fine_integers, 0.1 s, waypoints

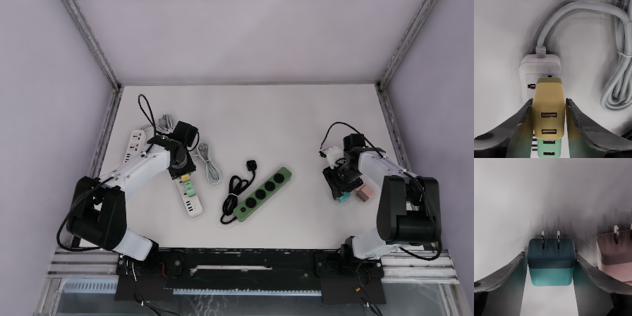R 240 -320 20, 14 8 -99, 48 -87 0, 41. L 283 220 78, 36 17 -92, 42 -91 0, 26. Camera -152 10 945, 49 3 -87, 1 -100 -3
23981,-31981,2021,-29911,-7723,-2466,4086,28280,21978,7820,-29239,-6466,-5985,2620

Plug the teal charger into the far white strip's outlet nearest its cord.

23889,-32029,2030,-29914,-7704,-2445,0,28145,21947,6969,-29185,-6402,-5697,0
